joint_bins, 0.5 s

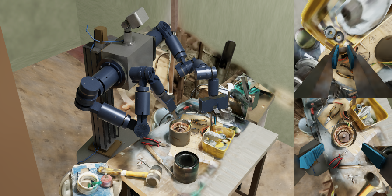R joints 157 -104 48 114 57 -129 -142, 396 -122 222, 24 35 -90, 83 -56 0, 81. L joints -144 -116 140 -56 -25 95 -13, 588 55 94, 15 -14 -98, -70 -72 -1, 18. Torso joints 498. Base. Head 5 58. Camera 945 -1456 1295, -38 73 -56, 89 46 0

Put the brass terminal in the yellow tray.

128 128 128 128 128 128 128 222 107 120 121 175 118 105 142 0 128 128 128 128 128 128
